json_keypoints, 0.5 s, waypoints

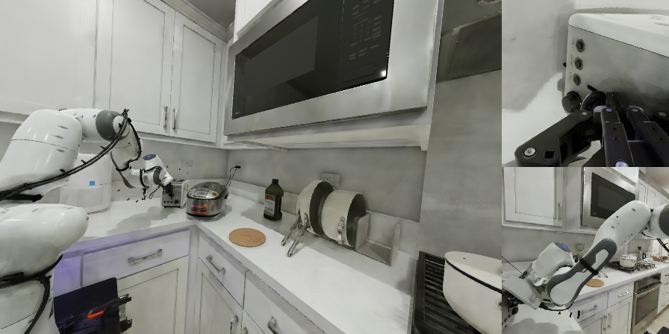R 500 574 122, 48 49 -73, 32 67 66, 0. Camera 136 -618 381, 69 72 -3, 72 -69 7
{"arm": {"points": [442.3, 515.9, 209.0, 497.1, 567.4, 114.9, 503.7, 581.1, 128.4]}}

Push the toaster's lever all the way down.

{"arm": {"points": [440.1, 514.2, 165.0, 494.6, 563.9, 69.9, 501.5, 577.4, 83.0]}}
